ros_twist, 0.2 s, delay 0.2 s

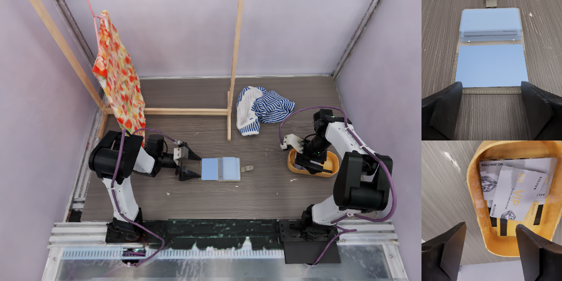R 235 -350 69, -1 12 -99, 96 -28 -4, 60. L 249 86 29, 0 -98 -19, -100 0 0, 71. Camera -169 20 968, 50 1 -87, -1 -100 -2

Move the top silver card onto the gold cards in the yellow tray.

right_twist: {linear: {x: 0.022, y: 0.005, z: -0.004}, angular: {x: -0.12, y: 0.05, z: -0.13}}
right_gripper: {position: 0.060}
left_twist: {linear: {x: 0.000, y: 0.000, z: 0.000}, angular: {x: 0.00, y: 0.00, z: 0.00}}
left_gripper: {position: 0.070}
